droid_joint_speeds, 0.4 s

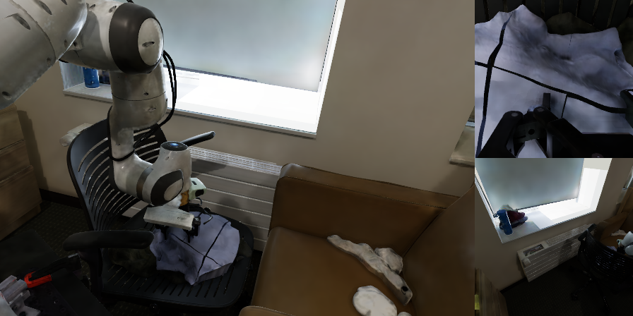R joints 19 63 0 -110 8 176 -19, 521 164 -224, 4 2 -100, -48 88 -1, 73. Camera 14 -416 502, 71 52 -48, 63 -77 8

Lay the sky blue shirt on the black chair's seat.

[0.04, -0.61, -0.05, -0.41, 0.00, -0.21, 0.01, 0.00]
